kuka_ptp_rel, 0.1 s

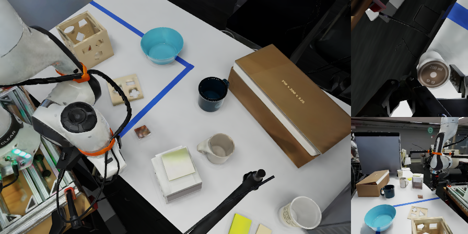R joints -47 13 3 -167 18 181 -14, 208 -242 46, 0 0 -100, 75 66 0, 50. Camera 219 -544 842, 28 36 -89, 79 -61 0

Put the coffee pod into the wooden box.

PTP_REL {A1 -1.19, A2 0.01, A3 1.09, A4 -0.05, A5 0.33, A6 0.23, A7 -0.44}
GRIP(35.8)
